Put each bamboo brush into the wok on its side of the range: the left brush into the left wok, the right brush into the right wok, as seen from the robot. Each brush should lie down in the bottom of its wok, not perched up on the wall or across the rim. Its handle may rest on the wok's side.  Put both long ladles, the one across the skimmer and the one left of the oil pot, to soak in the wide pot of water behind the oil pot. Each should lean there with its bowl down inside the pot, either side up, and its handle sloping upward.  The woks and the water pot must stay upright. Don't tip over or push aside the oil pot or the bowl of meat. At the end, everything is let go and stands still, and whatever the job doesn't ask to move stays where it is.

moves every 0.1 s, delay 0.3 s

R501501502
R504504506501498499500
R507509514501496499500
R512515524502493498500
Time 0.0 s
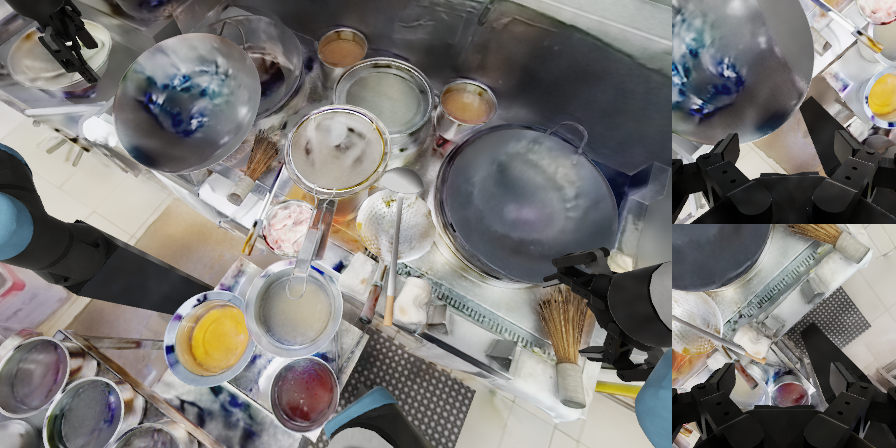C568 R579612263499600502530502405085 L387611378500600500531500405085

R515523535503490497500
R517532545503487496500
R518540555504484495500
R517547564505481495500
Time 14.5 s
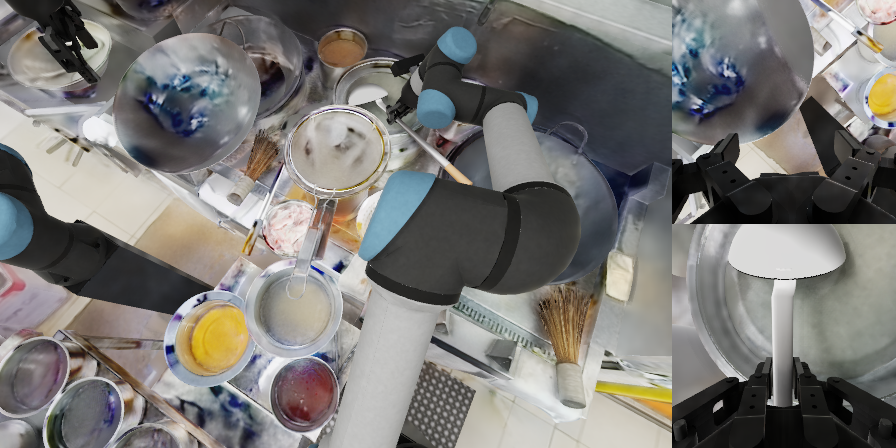C568 R544685408473595516586516549017 L387611378500600500531500405085

R499509502497499498490
R499508502497499498490
R499507501497499498490
R499507501497499498490
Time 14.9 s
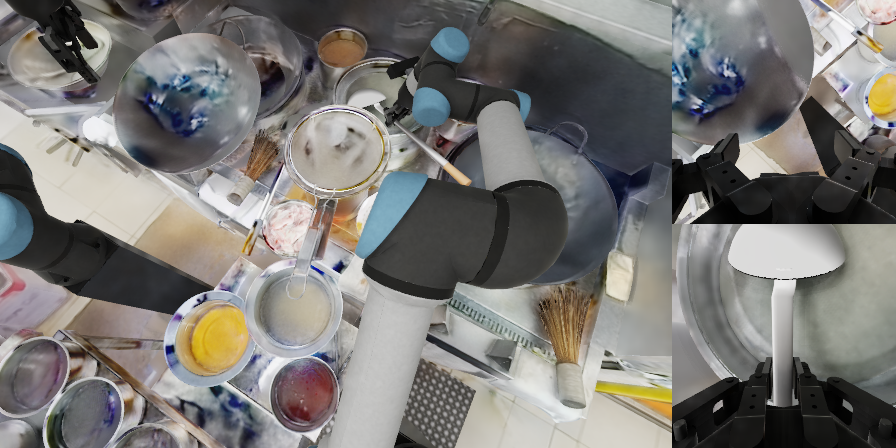C568 R543689408475596512585516550017 L387611378500600500531500405085

R499507501498499498490
R499506501
R499506501498500498490
R500504501
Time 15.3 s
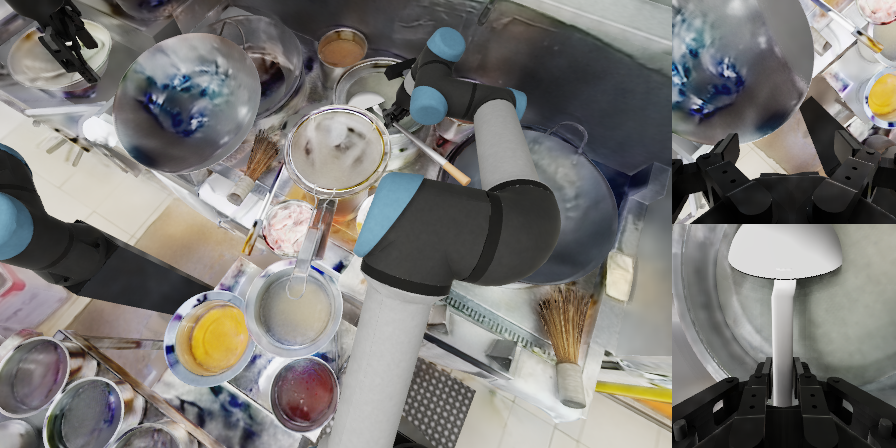C568 R543691408476597509585516550017 L387611378500600500531500405085

R500504501
R500503501
R500504502499500499490
R500504502
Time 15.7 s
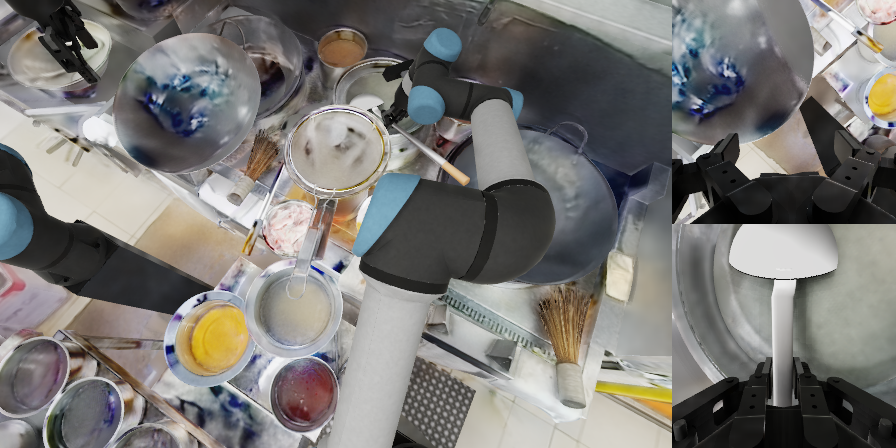C568 R542692408477597508585516550017 L387611378500600500531500405085

R500504502499499499490
R500504501
R500503501498499499490
R500503501
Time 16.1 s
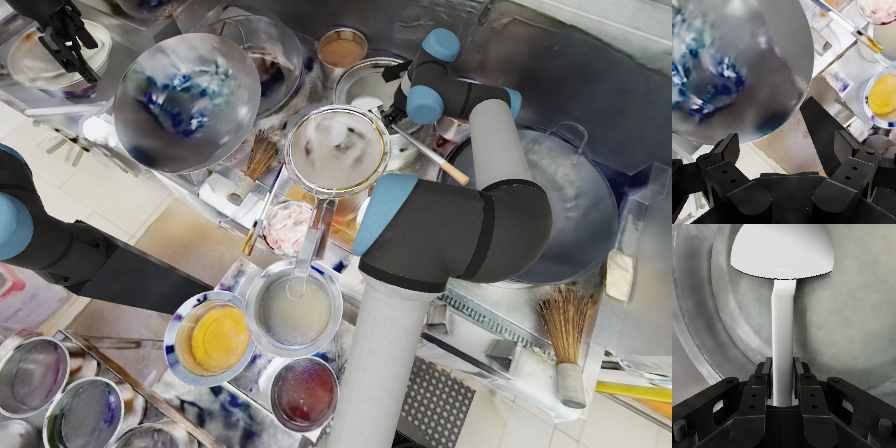C568 R542693408478597507585516550017 L387611378500600500531500405085

R499503501
R499503501
R499504501499500499490
R500503501
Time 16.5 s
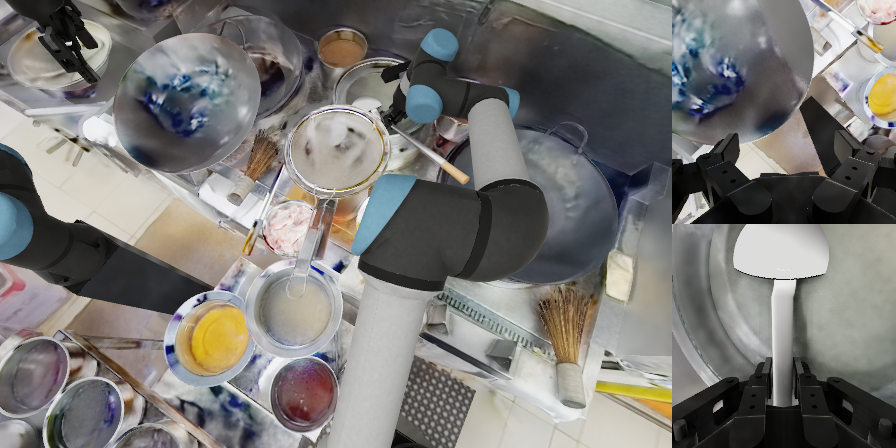C568 R542694408478597506585516550017 L387611378500600500531500405085

R500502501
hold
hold
hold
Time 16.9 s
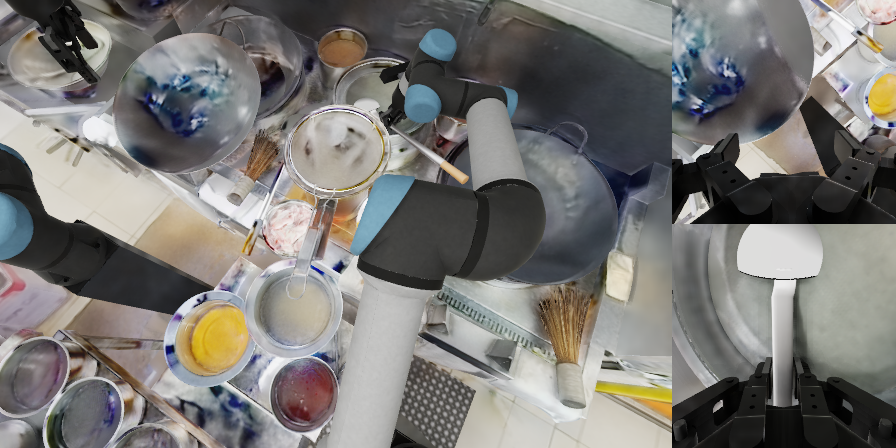C568 R542695408478597505585516550017 L387611378500600500531500405085

hold
hold
R501500500500500500518
R500500500500500500518
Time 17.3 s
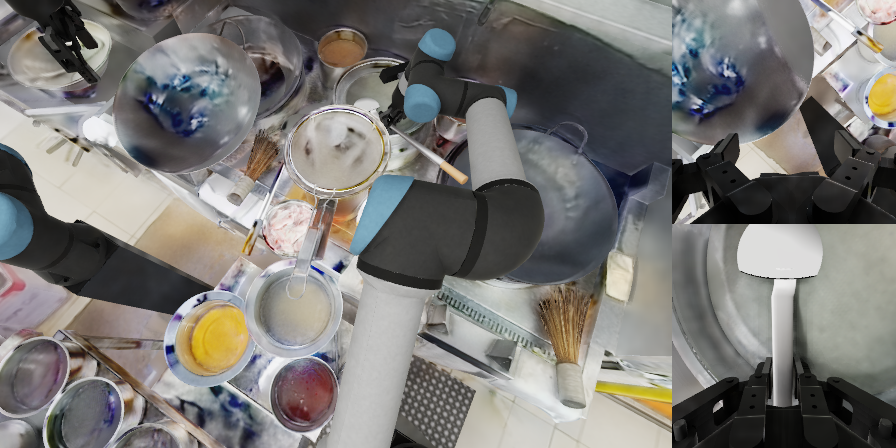C568 R542695409479598505585516550017 L387611378500600500531500405085

R500499500500500500518
R500499500500500500518
R501493500500500500509
R502486500
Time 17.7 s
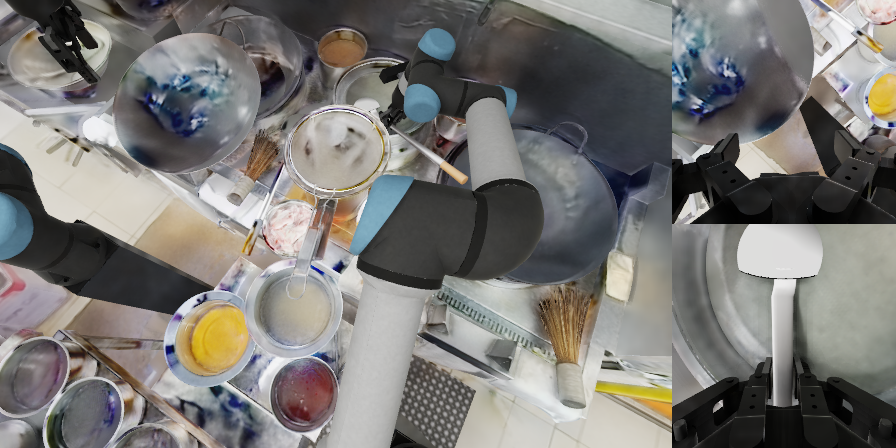C568 R542695409479598505585516550022 L387611378500600500531500405085

R505473498
R507459496501501500500
R512442490502503500500
R515429484503505501500
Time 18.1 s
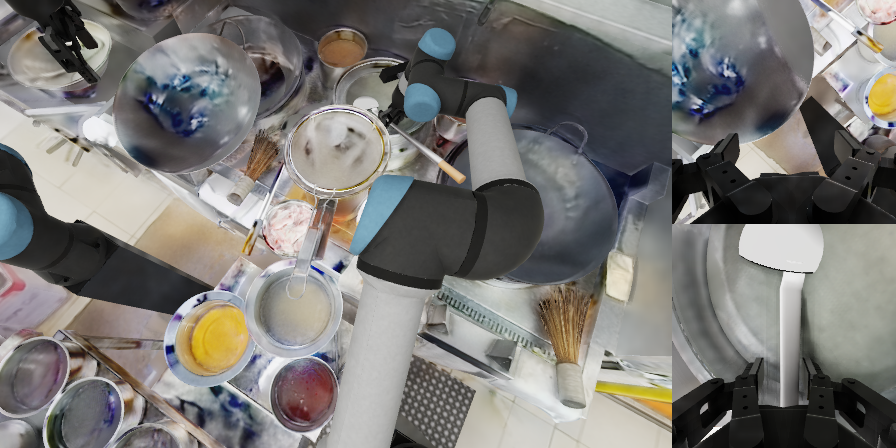C568 R542695408479598504585516550035 L387611378500600500531500405085

R518421476503507501536
R520417470504509502536
R516435474503507502536
R517435471504508502535
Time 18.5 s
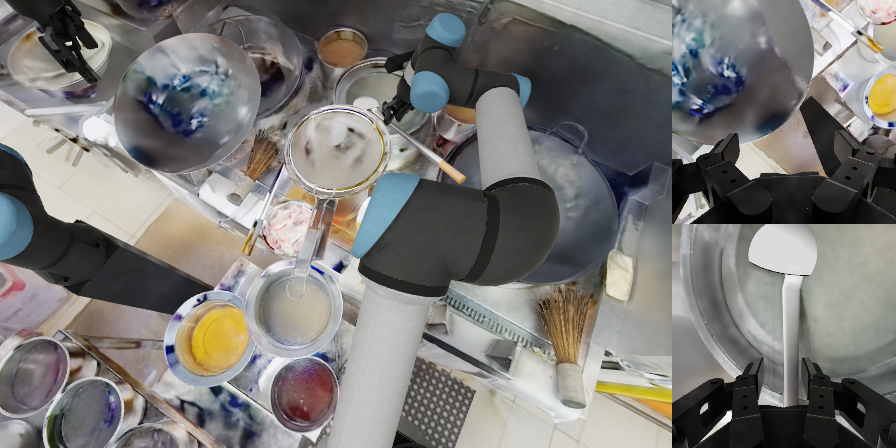C568 R543686407479598505586516549035 L387611378500600500531500405085

R518434468504508502520
R520429463505509502505
R521424458505510502500
R517440467504508502500
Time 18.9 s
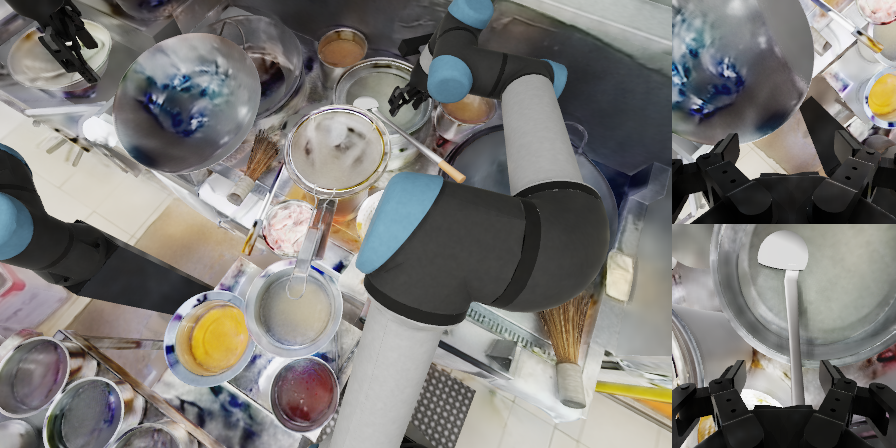C568 R548667400478597509589516543069 L387611378500600500531500405085

R517439464505509502500
R518438462505510502500
R520432458506511502500
R522428453506512502500
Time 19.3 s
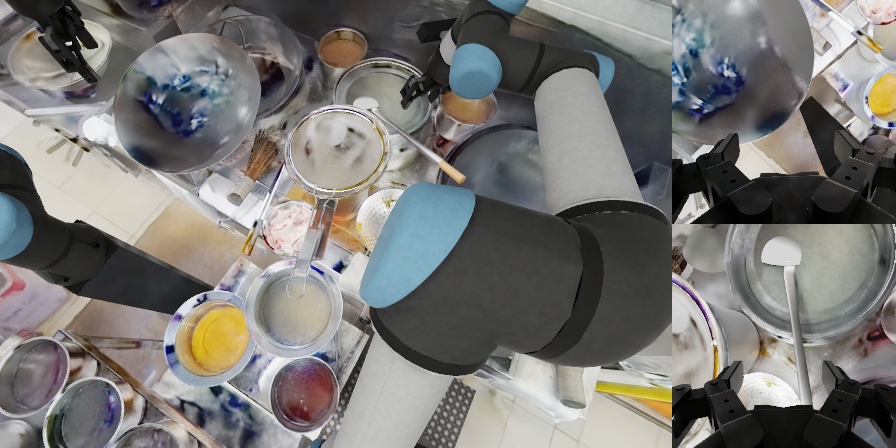C568 R552653392477596513591516538071 L387611378500600500531500405085

R517443463505509501500
R512459473503506501500
R507476484502504500500
R504486491
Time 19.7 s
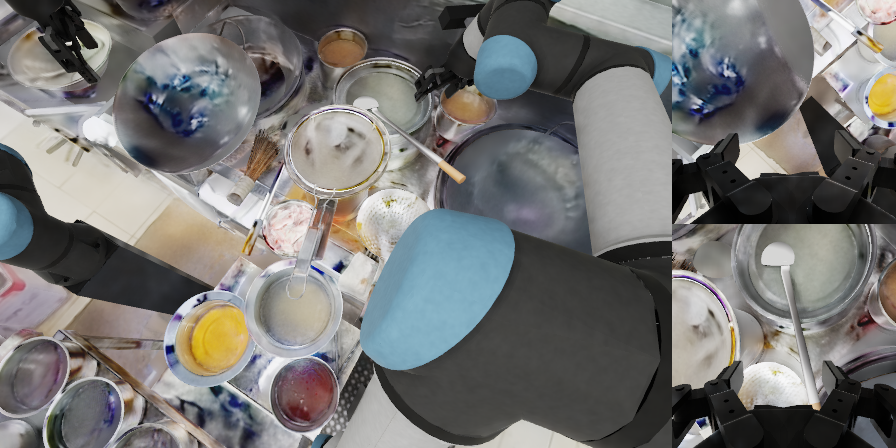C568 R556636382477595520594516530071 L387611378500600500531500405085

R502492495
R502495497
R501497498
R501498499
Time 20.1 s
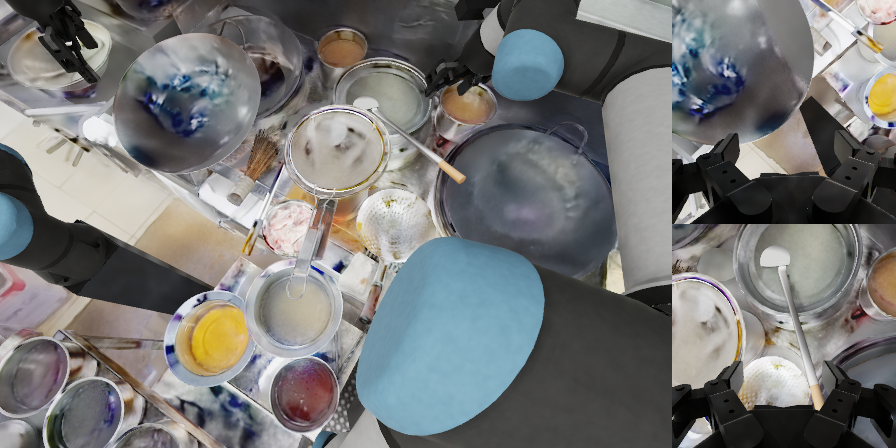C568 R558629378478595522595516527071 L387611378500600500531500405085

hold
hold
hold
hold
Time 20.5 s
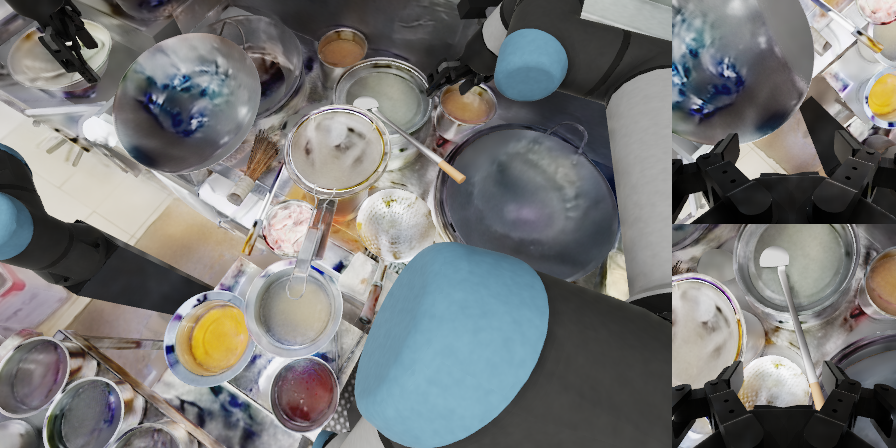C568 R559628377478595523595516526071 L387611378500600500531500405085

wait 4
R507504499
R526511493500502500500
R555523482501504499500
R590537465501508499500
R623551444502511498500
R604542450502509498500
R621551429502512498500
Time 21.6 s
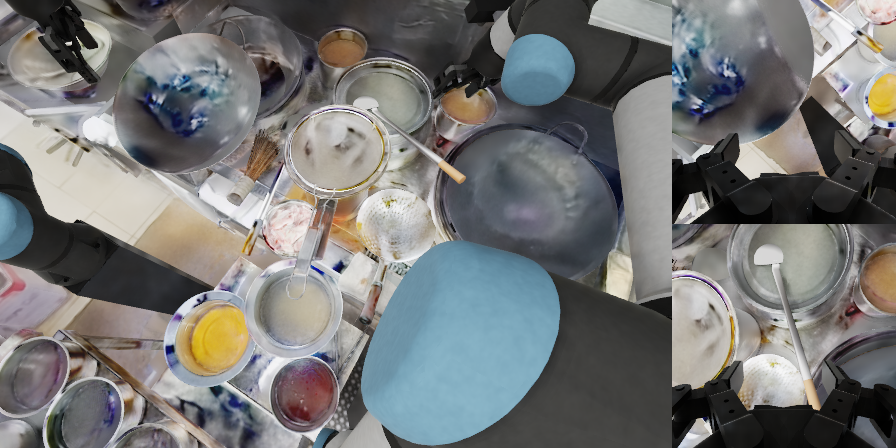C568 R565630375479595524596515525071 L387611378500600500531500405085

R589537443501509498500
R607548419502511498500
R581537435501509498500
R600549405502512497500
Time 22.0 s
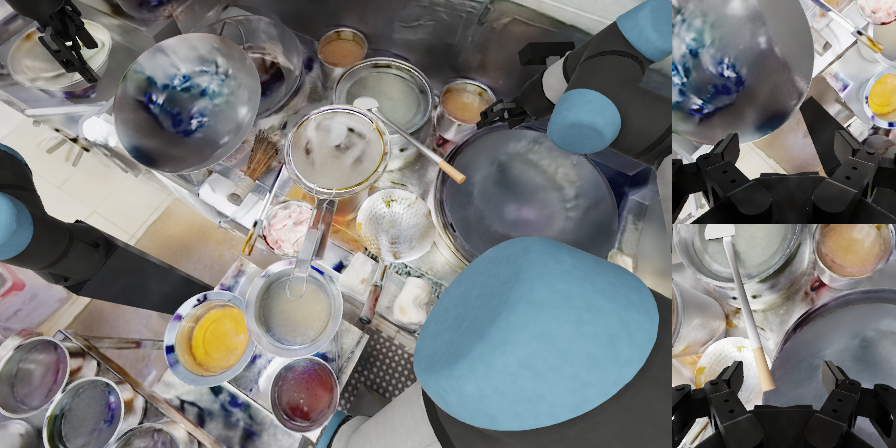C568 R591642363482595526598513517071 L387611378500600500531500405085

R575537424501509498500
R589549392501513497500
R566537414501510498500
R575548383501513497500
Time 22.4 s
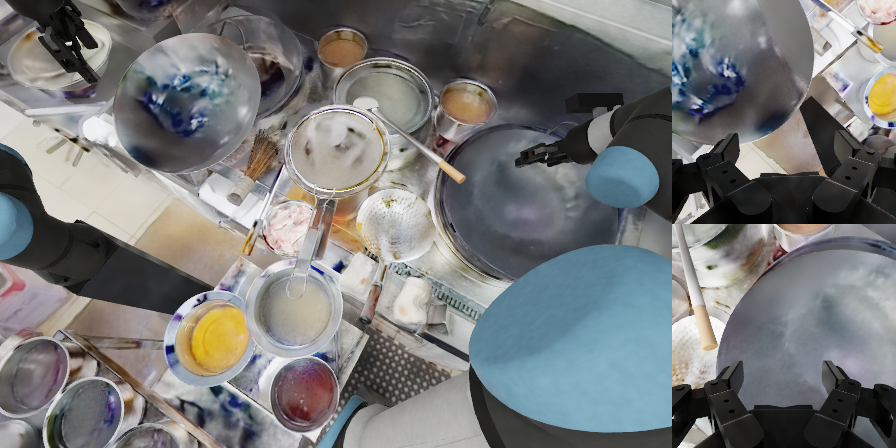C568 R614652345486595529599512509071 L387611378500600500531500405085

R554536408501510497500
R558545378501513496500
R541534405501510497500
R540541379501513497500
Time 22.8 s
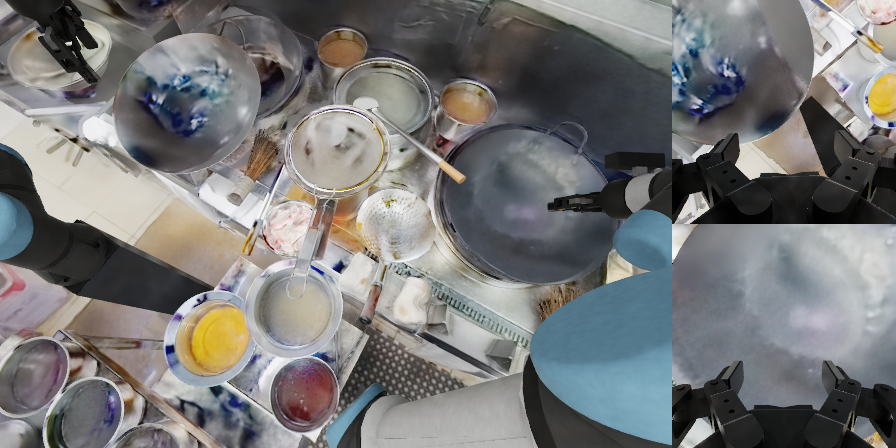C568 R633663322491595530600509500071 L387611378500600500531500405085

R527531406501510497500
R522537385501512497500
R513540372500514496500
R507532395500512497500
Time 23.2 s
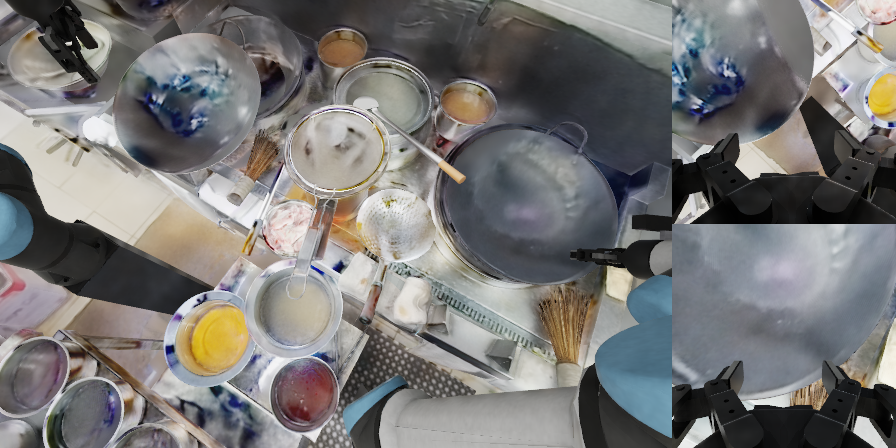C568 R645673296497595532599507490071 L387611378500600500531500405085

R499532390500513497500
R490529395500512497500
R484527400500512497500
R481523413500511497500
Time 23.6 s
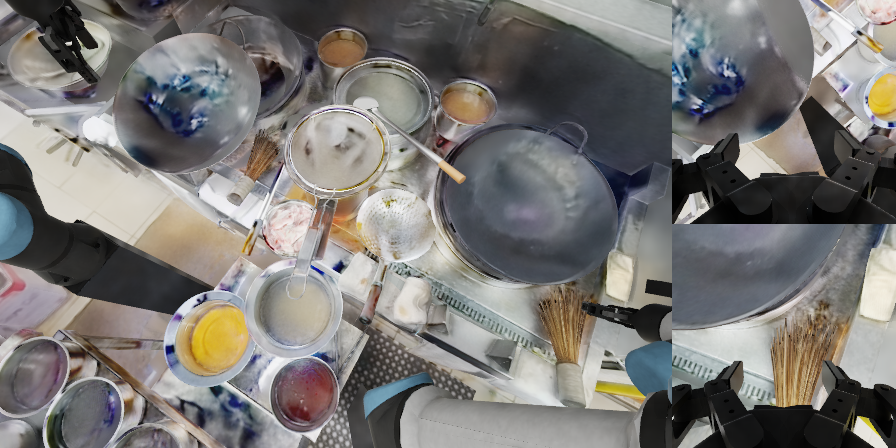C568 R649682269502595532598504480071 L387611378500600500531500405085

R483517435500509497500
R487510458500506498500
R492505476500503499500
R495502488
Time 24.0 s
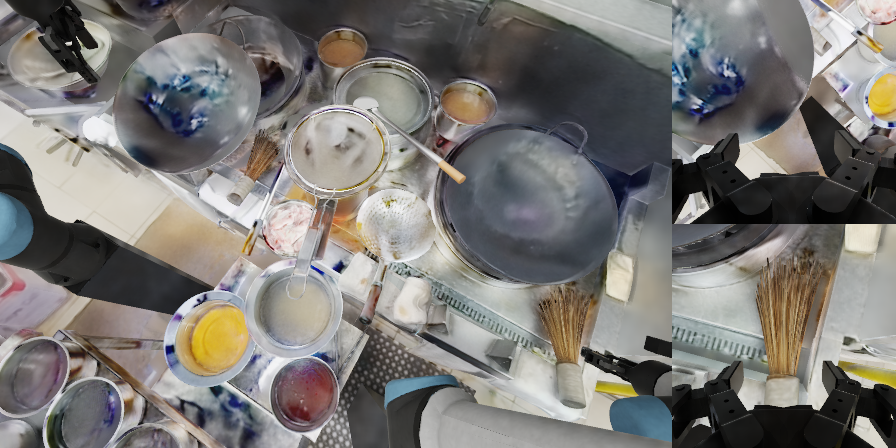C568 R646689245508595531596502471071 L387611378500600500531500405085

R498500495
R499500498
hold
hold
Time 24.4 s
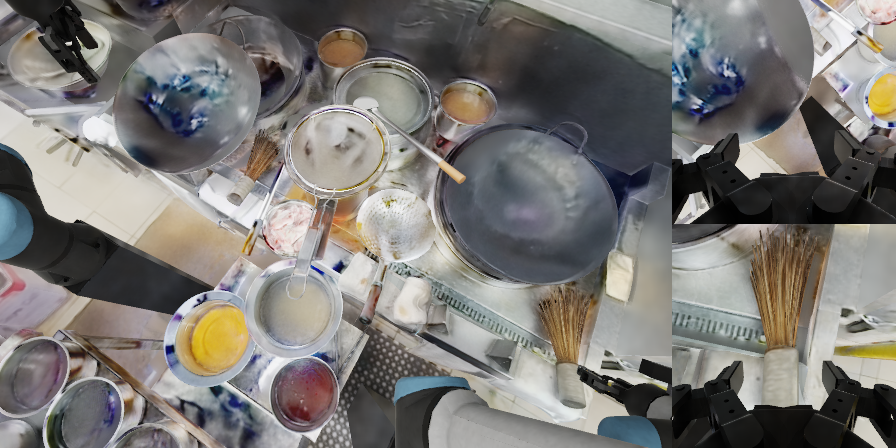C568 R644691237510595531594501467071 L387611378500600500531500405085

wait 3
R500506500498500500500
R500512500496500501500
R499518500494500502500
R499522501493500502500
R499525501493500503500
R500526501492500503500
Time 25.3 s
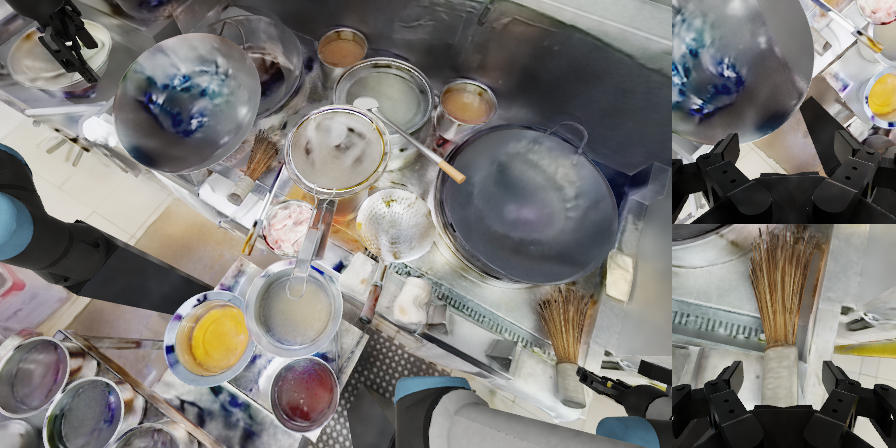C568 R644692237510595530594500467071 L387611378500600500531500405085

R500523501493500502500
R500523501493500502500
R500521501494500502500
R500520501494500502500
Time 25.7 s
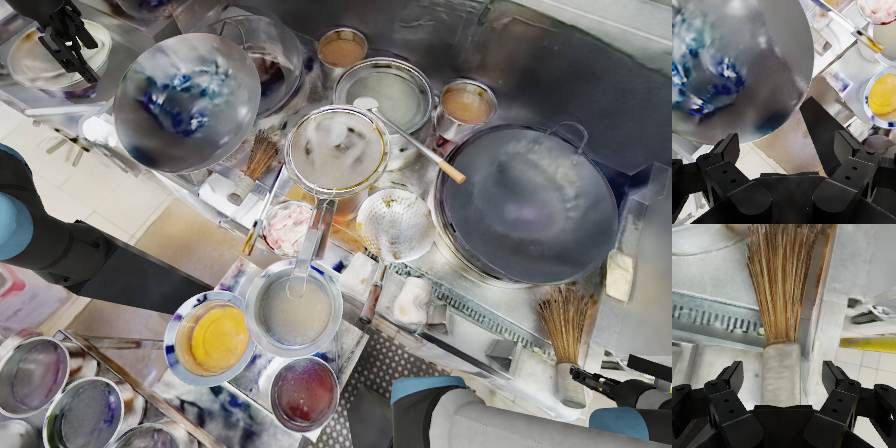C568 R643697237508597524594500467071 L387611378500600500531500405085

R500519501495500502500
R500518501495500502500
R500517501495500502500
R500514501496500502500
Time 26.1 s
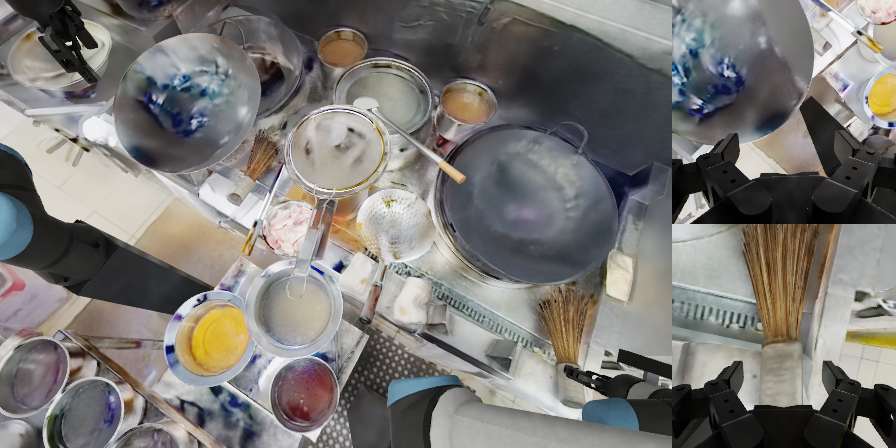C568 R643701237507598519594500467071 L387611378500600500531500405085

R500513501496500501500
R500511501497500501500
R500511501497500501500
R500510501497500501500
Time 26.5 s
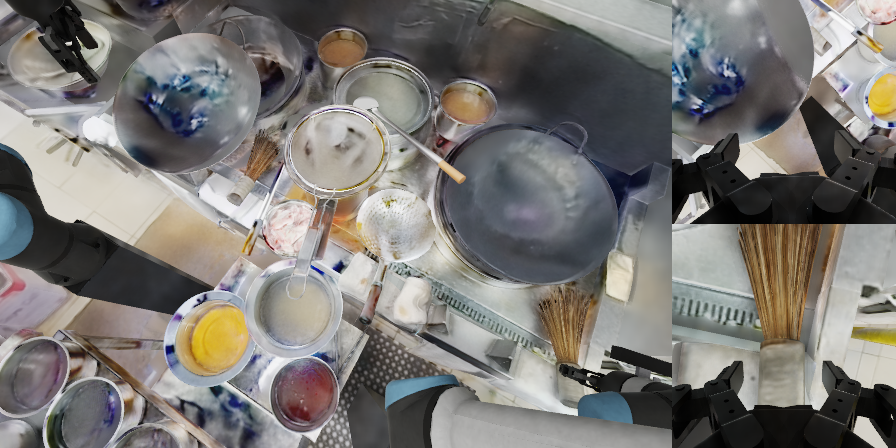C568 R643705237505599516594500467071 L387611378500600500531500405085

R500510501497500501500
R500510501497500501500
R500509501
R500507501
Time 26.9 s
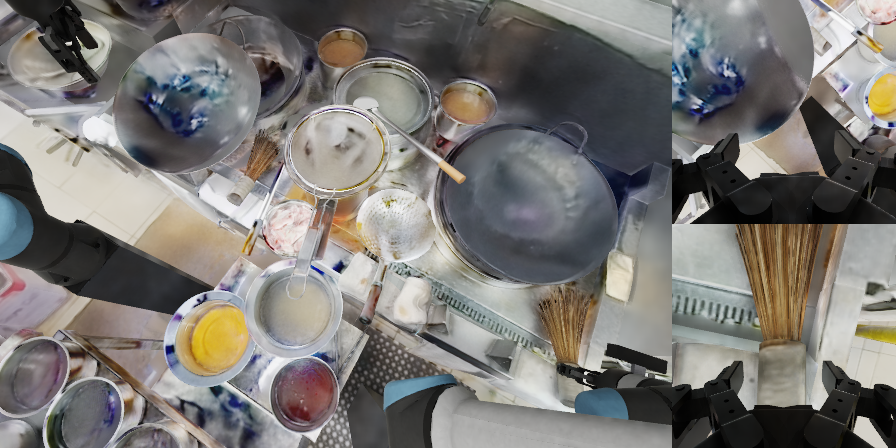C568 R643707237505599513594500466071 L387611378500600500531500405085

R500507501
R500506501498500501500
R500506501
R500506501
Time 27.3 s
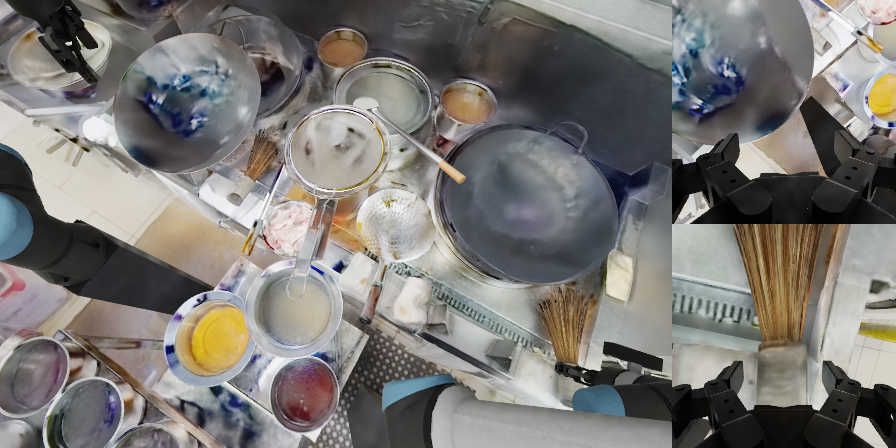C568 R643709237504599512594500466071 L387611378500600500531500405085

R500506501
R500506501
R500506501498500501500
R500507501
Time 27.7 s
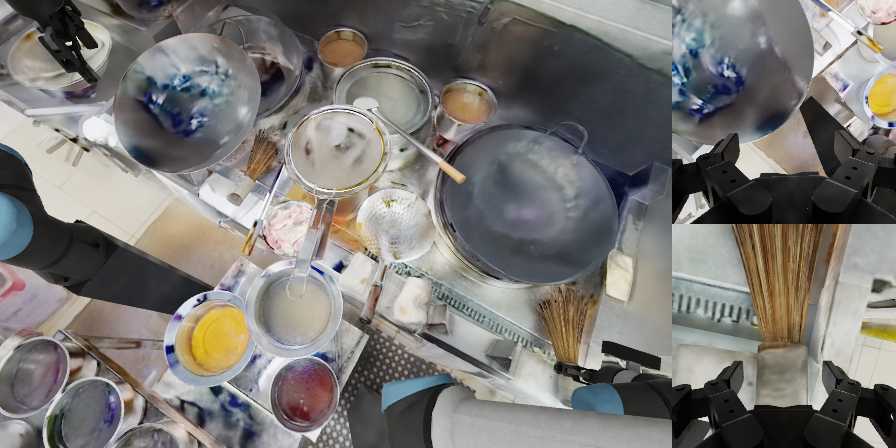C568 R643710237504599511594500466071 L387611378500600500531500405085

R500507501
R500507501
R500507501498500501500
R500505500
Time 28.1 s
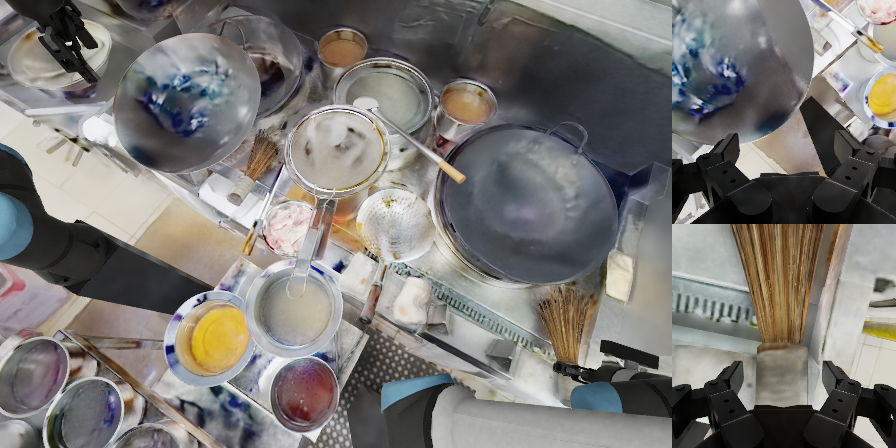C568 R643711237504599510594500466071 L387611378500600500531500405085

R500504500
R500503500
R499503501
R499503501
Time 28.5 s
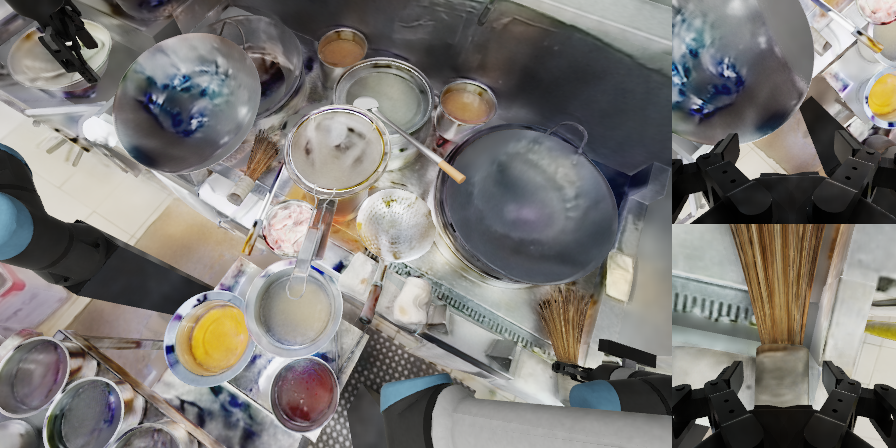C568 R643712237503600509594500466071 L387611378500600500531500405085

R499502501500500501460
R500502500500500500460
R500501500500500500460
R500500500500500500460
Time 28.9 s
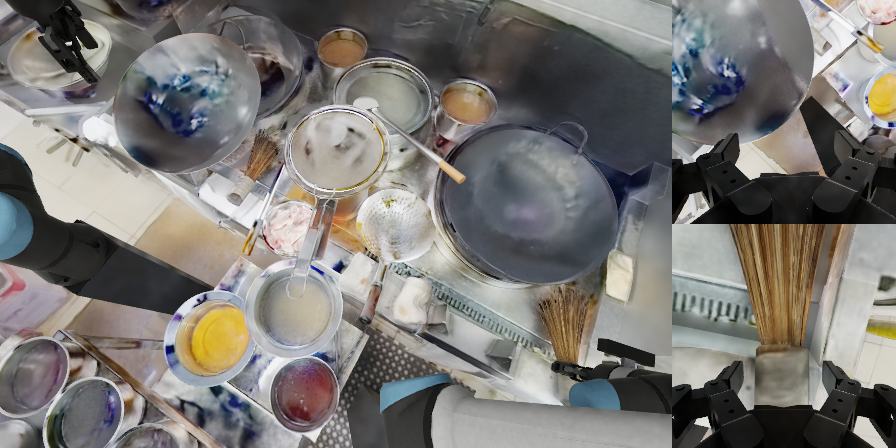C568 R643712237503600508594500466071 L387611378500600500531500405085

R500500500500500500460
R500499500500500500460
R500499500500500500460
R500491498500500500460
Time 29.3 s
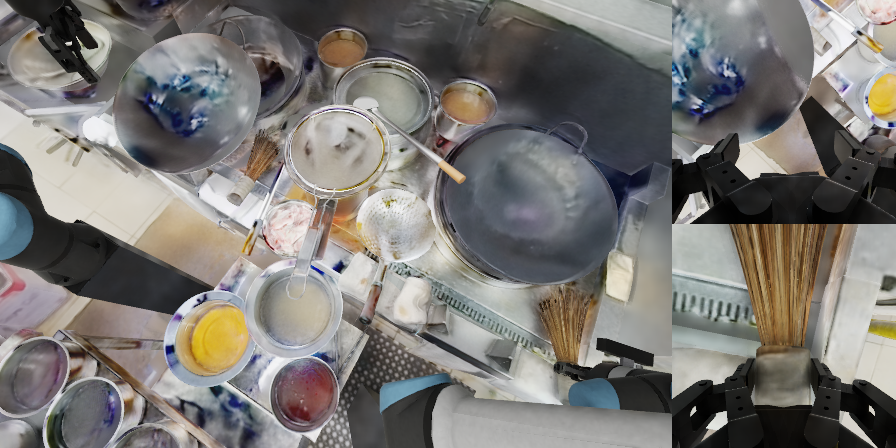C568 R643713238502600508594500466048 L387611378500600500531500405085

R501483497
R501466493
R502451489499501500490
R502435485
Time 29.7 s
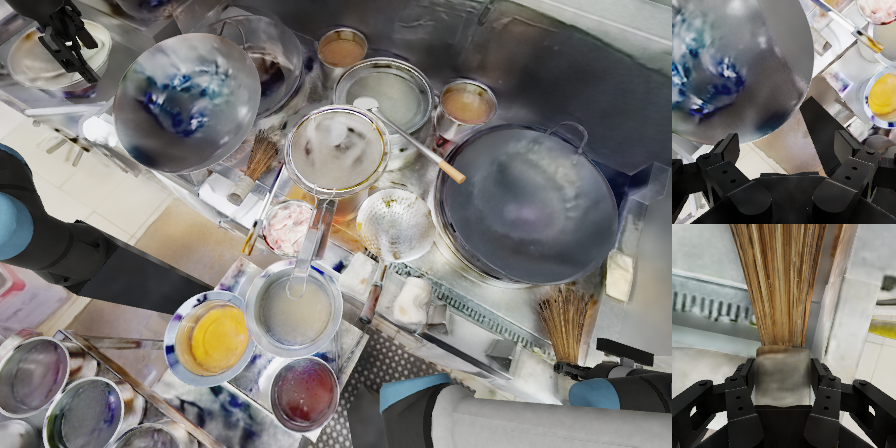C568 R643713238502600508594500466048 L387611378500600500531500405085

R501423482
R500414481
R500431485
R499428486
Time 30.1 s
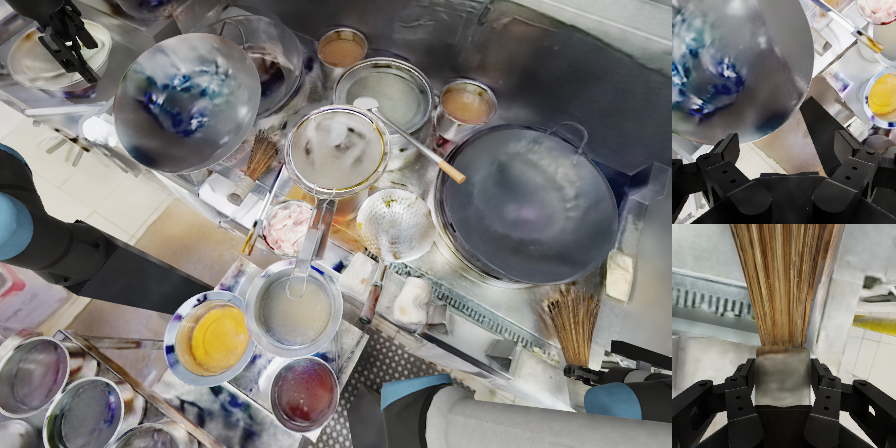C568 R643705236502600507594501466048 L387611378500600500531500405085

R497426489
R496418490501499498490
R493411493502497498490
R494430496502497498490
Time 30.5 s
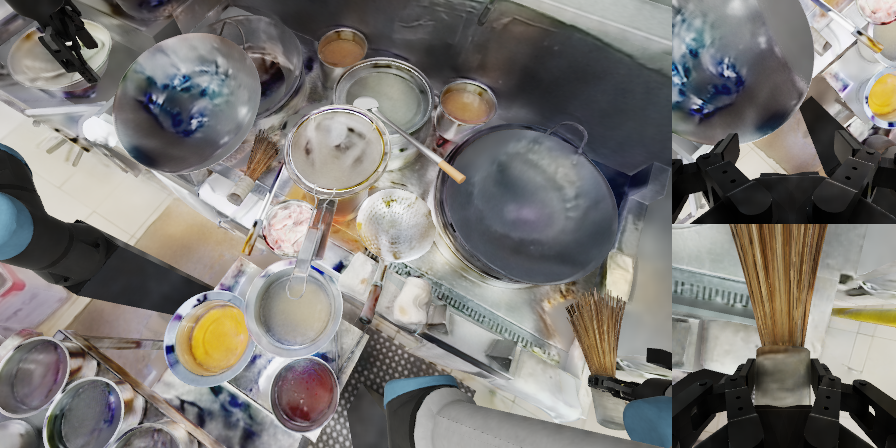C568 R643685232502600507594501466048 L387611378500600500531500405085

R492428498503497498490
R494448499503497498490
R496463500502498499490
R498477500
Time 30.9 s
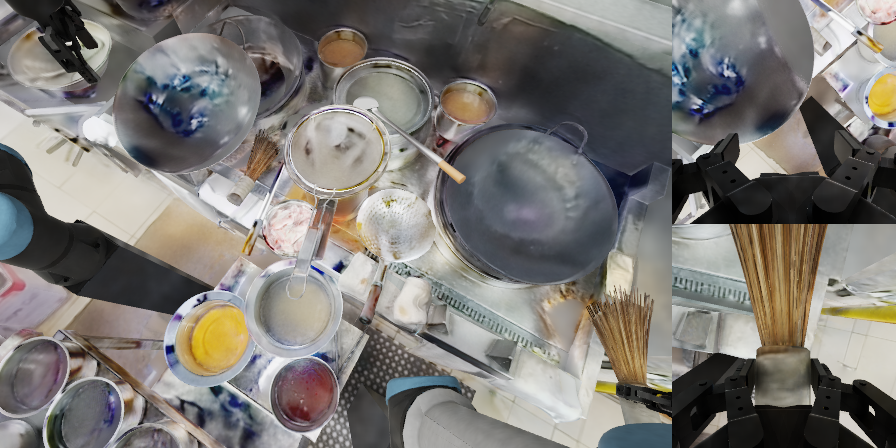C568 R642668230502600508594500467048 L387611378500600500531500405085

R500487500
R501492500
R501495499
R501496499
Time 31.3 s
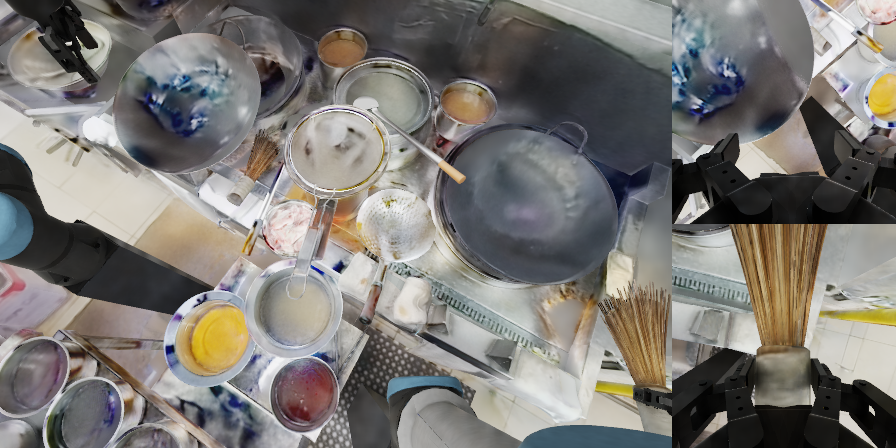C568 R640657230503600509595500469048 L387611378500600500531500405085

R501498499
hold
hold
hold
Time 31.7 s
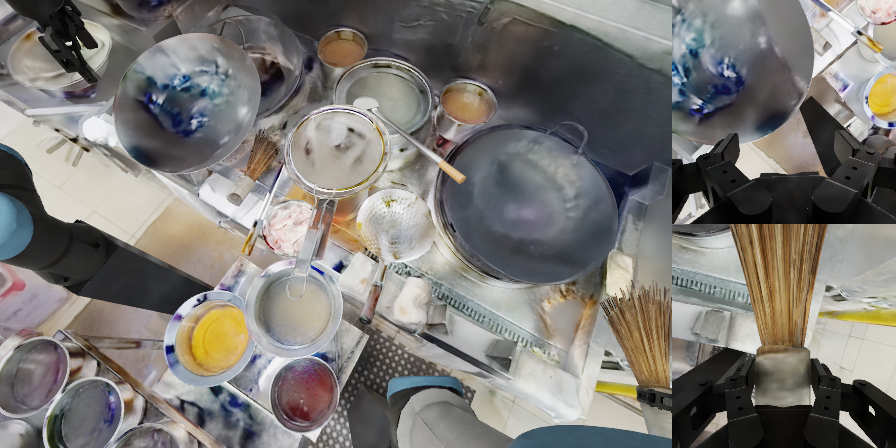C568 R640655230503599510595500469048 L387611378500600500531500405085

hold
R503503509501500499490
R509510533502499498490
R514520570504497497490
R515533613506494497490
R511530602505494498490
R501541633507493498490
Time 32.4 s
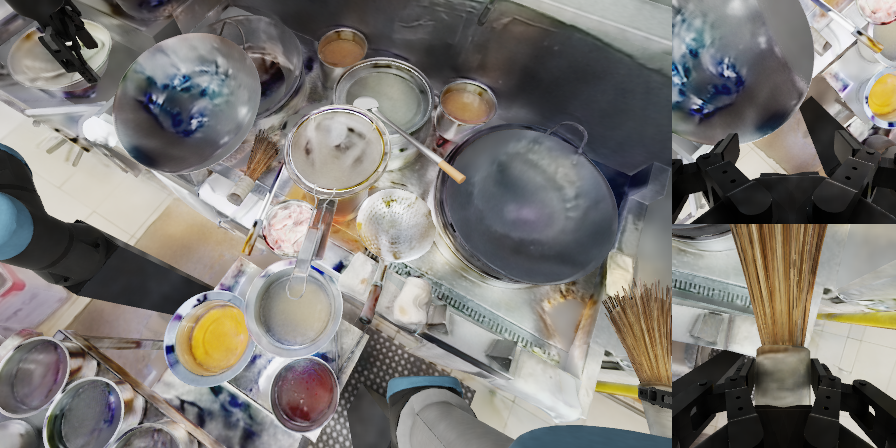C568 R642656232504599511595499469048 L387611378500600500531500405085

R496533602506494499490
R482544630508493499490
R482535601506495500490
R465546625507493500490
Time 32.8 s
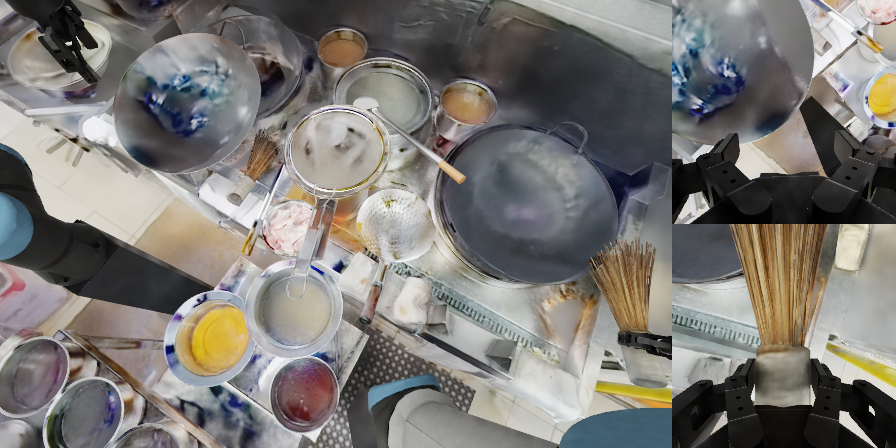C568 R645663257506599515596498474048 L387611378500600500531500405085

R469537596505495501490
R454545611507494501490
R445547609507494502490
R453538586505495502490
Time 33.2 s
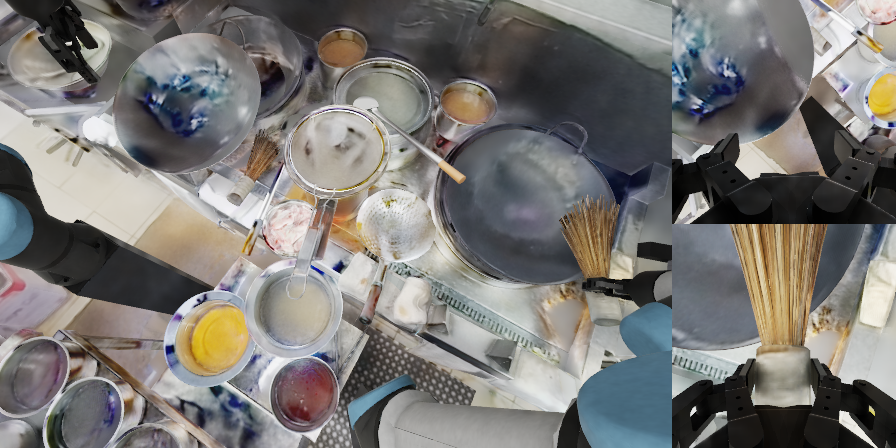C568 R642671285506598521598499478048 L387611378500600500531500405085

R458533570504496502490
R471522544503497501490
R481514526
R489509514
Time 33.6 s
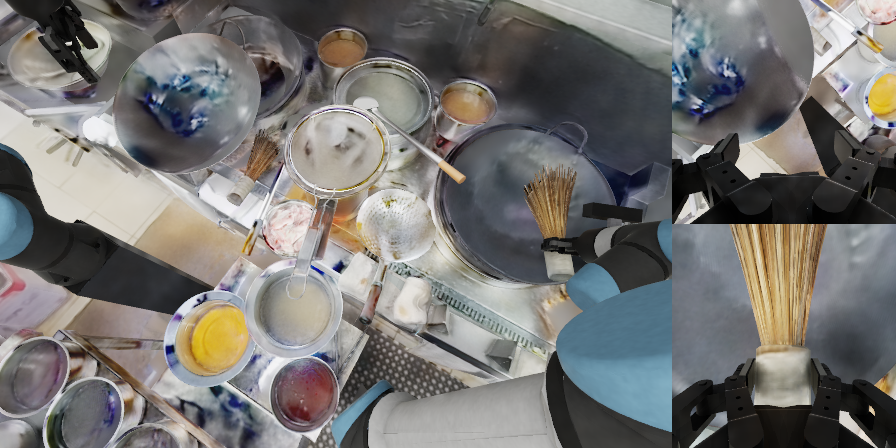C568 R631681309504596527598500483048 L387611378500600500531500405085

R493506507
R496504504
R497503502
R497503502
